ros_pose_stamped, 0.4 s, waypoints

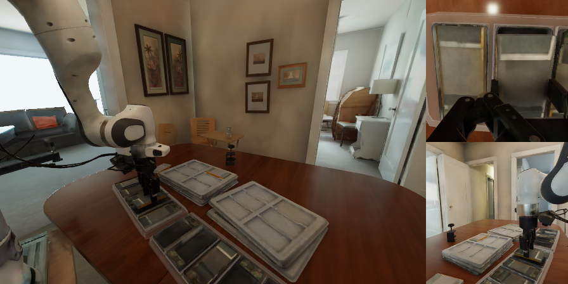R 379 100 49, -3 -5 -100, -5 100 -5, 61. Camera 181 -494 438, 64 72 -29, 74 -67 -2
pose: {position: {x: 0.3786, y: 0.1003, z: 0.0492}, orientation: {x: 0.023, y: -0.999, z: 0.024, w: 0.016}}
gripper: {position: 0.0606}

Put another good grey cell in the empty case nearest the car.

pose: {position: {x: 0.3754, y: 0.0969, z: 0.0477}, orientation: {x: 0.012, y: -0.999, z: 0.031, w: 0.000}}
gripper: {position: 0.0439}
